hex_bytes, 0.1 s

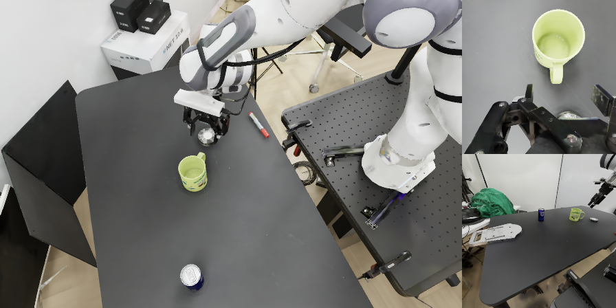R -88 759 529, -16 91 -39, -92 0 38, 77. Camera 894, 0 85 53, 100 0 0

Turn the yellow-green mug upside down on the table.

80080288F80C800804679
